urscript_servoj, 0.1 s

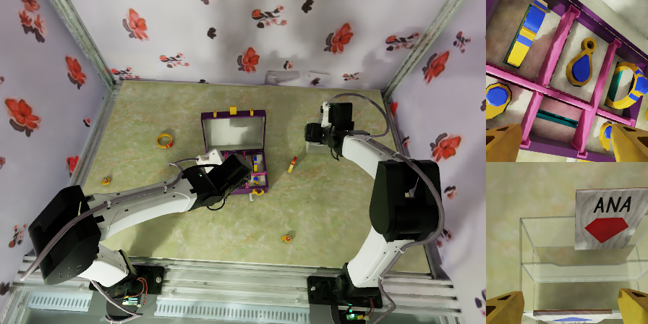R joints 5 111 71 -9 2 3, 496 -267 67, 66 2 -75, 2 -100 -1, 64. L joints -53 95 61 -24 -20 -80, 292 29 87, 57 -16 -81, 43 -78 45, 63. Camera -21 -15 784, 47 2 -88, 6 -100 1
servoj([0.0920, 1.9352, 1.2340, -0.1488, 0.0405, 0.0575]) # right
rq_move(94) # right
servoj([-0.9188, 1.6596, 1.0592, -0.4267, -0.3507, -1.4010]) # left
rq_move(95) # left

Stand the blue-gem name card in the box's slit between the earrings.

servoj([0.0922, 1.9379, 1.2330, -0.1569, 0.0398, 0.0593]) # right
servoj([-0.9950, 1.6502, 0.8988, 0.1850, -0.5556, -1.5741]) # left
rq_move(92) # left
